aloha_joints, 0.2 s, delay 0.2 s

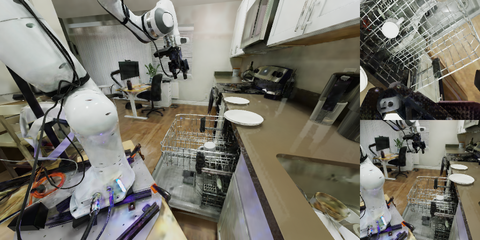R joints 5 -22 17 -129 -2 121 18, 465 179 217, 24 -5 -97, -8 99 -7, 88. Camera 29 -418 304, 52 73 -45, 81 -58 0
[0.091, -0.383, 0.297, -2.260, -0.029, 2.110, 0.316, 0.99]

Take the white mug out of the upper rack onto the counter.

[0.108, -0.285, 0.275, -2.305, -0.140, 2.170, -0.055, 0.99]
